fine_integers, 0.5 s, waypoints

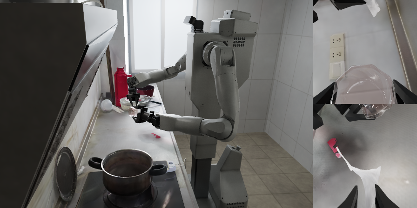R 503 -121 165, -7 75 -65, 99 -2 -13, 22. L 512 28 182, 70 -71 4, 17 11 -98, 69. Camera 528 1513 776, -11 -93 -34, -99 11 0
50300,-12106,16528,-17423,-16161,-6575,2185,51222,2844,18175,-5118,17277,-16614,6912

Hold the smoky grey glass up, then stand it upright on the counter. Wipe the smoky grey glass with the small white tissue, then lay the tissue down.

49926,-11455,10204,-17535,-15542,-8281,1675,50549,4612,13406,-13715,19952,-18490,5170
